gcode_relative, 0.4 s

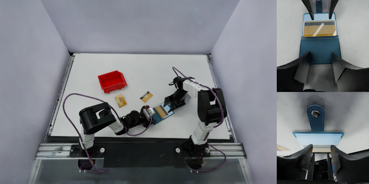R 261 -185 26, -13 20 -97, -86 -51 2, 45. L 204 -79 19, 45 -83 -32, -88 -48 0, 50. Camera -164 9 946, 51 0 -86, 0 -100 0

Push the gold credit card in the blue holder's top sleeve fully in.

T1 G91 G1 X12.0 Y-15.9 Z-0.7 A-0.1 B0.0 C0.2 S45.0
